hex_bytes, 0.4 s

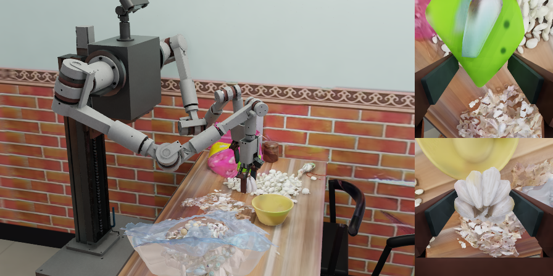R 149 787 1627, 0 100 -1, -54 -1 -84, 63. L 148 780 1833, 12 99 12, 68 0 -73, 62. Camera 904, 0 34 94, 100 0 0

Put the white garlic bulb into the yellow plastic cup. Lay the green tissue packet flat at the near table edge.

B877338908177E87985504AD3807EF7FE803801722
